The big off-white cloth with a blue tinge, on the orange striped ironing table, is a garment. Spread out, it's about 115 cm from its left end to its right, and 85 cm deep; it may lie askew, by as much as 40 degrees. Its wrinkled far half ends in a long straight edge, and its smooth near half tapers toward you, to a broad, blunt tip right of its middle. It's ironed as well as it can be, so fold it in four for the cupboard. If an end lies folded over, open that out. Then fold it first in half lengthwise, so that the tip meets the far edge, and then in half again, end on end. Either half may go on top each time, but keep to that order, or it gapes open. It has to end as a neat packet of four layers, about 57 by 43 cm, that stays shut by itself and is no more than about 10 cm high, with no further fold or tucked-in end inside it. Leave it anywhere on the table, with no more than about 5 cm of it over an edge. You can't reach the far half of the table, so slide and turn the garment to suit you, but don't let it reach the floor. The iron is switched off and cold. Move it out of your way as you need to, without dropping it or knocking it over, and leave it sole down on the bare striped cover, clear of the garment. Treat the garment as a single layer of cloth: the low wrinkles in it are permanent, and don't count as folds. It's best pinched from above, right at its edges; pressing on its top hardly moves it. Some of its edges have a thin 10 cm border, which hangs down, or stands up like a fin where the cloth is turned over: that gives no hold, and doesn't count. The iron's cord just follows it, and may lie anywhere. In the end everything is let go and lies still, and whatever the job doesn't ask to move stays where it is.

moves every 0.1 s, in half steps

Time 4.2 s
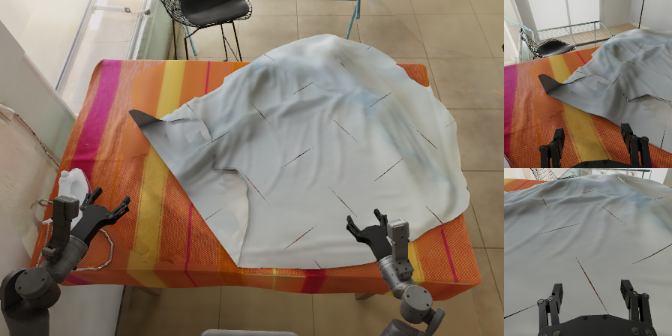C562 R572725330479529593598500522072e555750210 L411693336531528591594501467073e369722219

R498498494492488495460 L513502517495500514460
R495494488485478489460 L526506534490502529460
R499488488485474485466 L533504540488504535465e439370546
R497492488483474485486 L531504540486502535484e443342542
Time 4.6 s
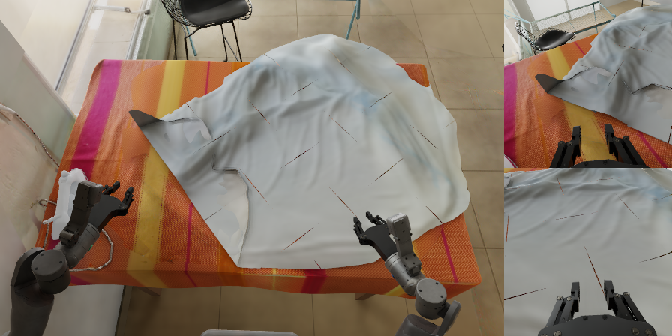C562 R571724327468540586593496537029e570745211 L417695342527540588592516464029e363708228

R499494488483474485495e612442498 L523508539487500539494
R497494486483474485500e610432494 L523504539489500539500
R501504482481476481500 L537496542491504537500
R495504482481474483500 L549492539490506531500e516412579
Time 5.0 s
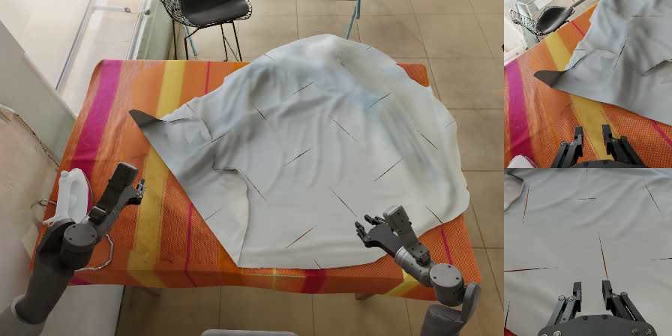C562 R570723324457554572583493555026e590732211 L423698350516554583585535461026e364695245

R493502484481474485500 L532496534490502535500
R495502484481474485500e575412505 L528498534491500539500e524374560
R493504482483474485500e570406499 L528498530491508539500e529380548
R497512480483474483500 L524496528491514537500e533390536
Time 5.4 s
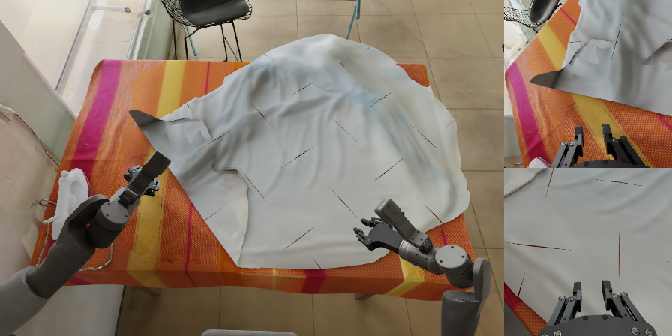C562 R568723320451567555570493571026e603716213 L430700355506563577572551453026e368675255

R492516478485472483500 L520496523492518531500
R493514480489472483500 L519500519492520529500
R489514479489472483500e532416506 L523506514490522527500
R489516479491472483500e530410506 L523504514490522527500
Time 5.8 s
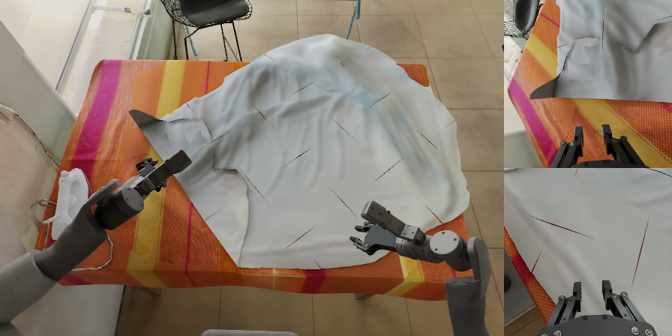C562 R565726315449577538552492585026e610701215 L436701358505570572551560438026e375661259

R494522476491474481500 L523504512490522525500
R488522475491472483500 L523504512492522525500e545422507
R486520477493472482500e508450522 L521506511492522527500e550422505
R486518477493472482500 L517502511492520529500
